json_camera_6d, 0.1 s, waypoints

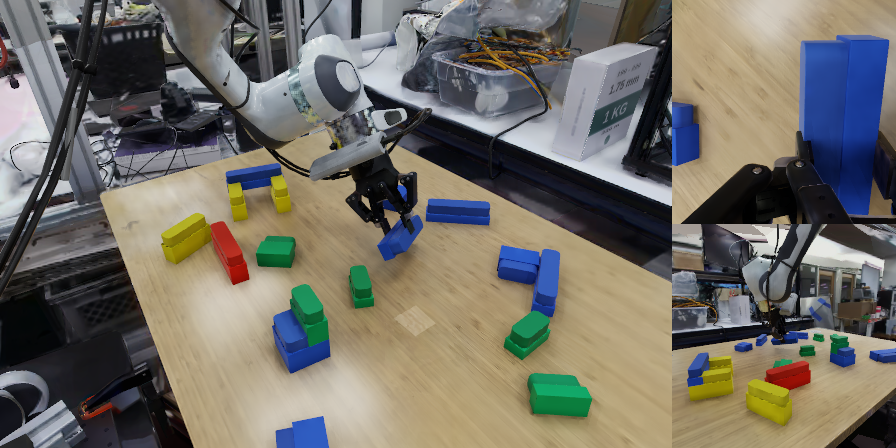R 112 10 783, 41 89 19, -81 26 53, 37. Camera 512, -5 -83 -56
{"arm": {"position": [0.112, 0.010, 0.783], "rotation": [-0.427, 0.372, -0.824, -0.806, 0.256, 0.533], "gripper": 0.037}}

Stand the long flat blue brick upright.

{"arm": {"position": [0.124, 0.019, 0.785], "rotation": [-0.640, 0.369, -0.674, -0.540, 0.408, 0.736], "gripper": 0.000}}
